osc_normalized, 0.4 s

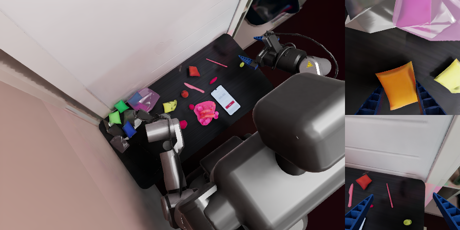R 341 -313 191, 79 22 -57, 26 -97 -2, 101. L 315 162 17, 23 -1 -97, 42 -90 11, 46. Camera 155 207 1243, 13 -10 -99, -58 -81 0

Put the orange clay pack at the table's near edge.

[0.000, 0.000, 0.000, 0.000, 0.000, 0.000, -1.00, -0.012, -0.011, 0.173, -0.033, -0.083, 0.008, 0.98]
